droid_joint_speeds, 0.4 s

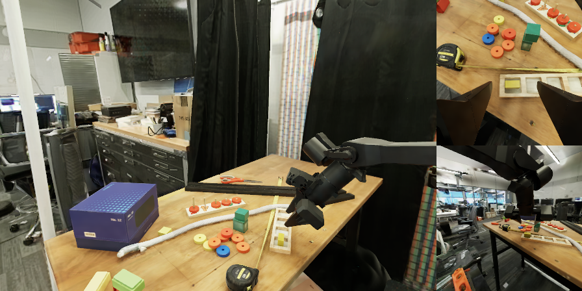R joints -15 94 82 -46 -25 -35, 412 -35 96, 57 29 -77, 45 -89 0, 62. Camera 142 470 439, 70 -66 -25, -69 -72 -4

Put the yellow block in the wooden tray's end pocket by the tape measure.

[-0.01, 0.00, 0.02, -0.02, 0.00, 0.00, 0.27]
